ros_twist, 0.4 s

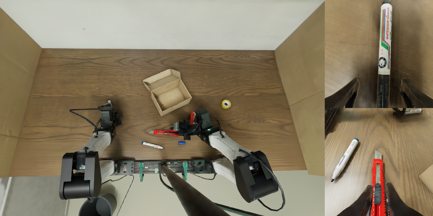R 187 -50 81, 6 86 -50, 100 -2 8, 16. L 278 291 20, 54 19 -82, 34 -94 0, 46. Camera 38 33 903, 32 -4 -95, -1 -100 3

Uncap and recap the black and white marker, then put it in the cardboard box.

right_twist: {linear: {x: 0.000, y: 0.000, z: 0.000}, angular: {x: 0.00, y: 0.00, z: 0.00}}
right_gripper: {position: 0.016}
left_twist: {linear: {x: 0.001, y: 0.001, z: 0.001}, angular: {x: 0.00, y: 0.00, z: -0.01}}
left_gripper: {position: 0.046}
